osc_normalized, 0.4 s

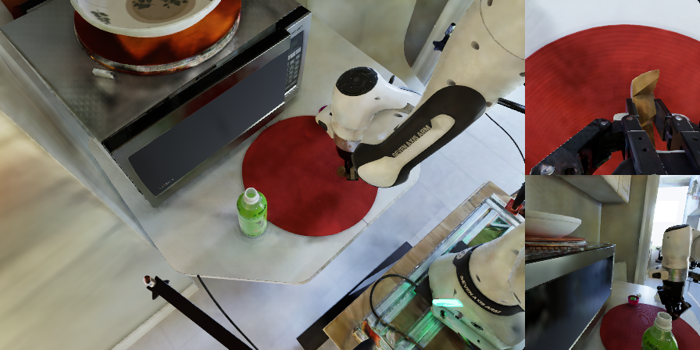R 353 -29 48, -13 -16 -98, -71 71 -2, 22. Camera 191 410 826, 34 -29 -89, -64 -77 0

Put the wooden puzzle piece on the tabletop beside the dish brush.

[0.139, -0.246, 0.010, 0.011, -0.020, -0.337, 1.00]
